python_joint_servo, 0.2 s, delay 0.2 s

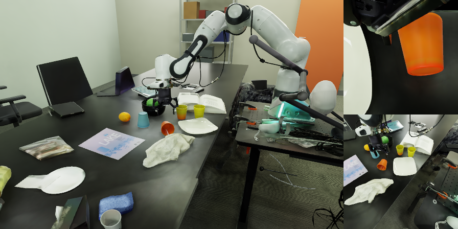R joints -18 53 31 -98 -26 137 -95, 619 151 99, -10 13 -99, 87 49 -3, 85. Camera 98 1264 614, 37 -85 -38, -92 -39 -1
arm.servo_j([-0.308, 0.922, 0.547, -1.717, -0.458, 2.395, -1.660])
arm.gripper.move(0.085)

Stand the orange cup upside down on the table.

arm.servo_j([-0.461, 1.134, 0.682, -1.497, -0.291, 2.183, -1.960])
arm.gripper.move(0.084)
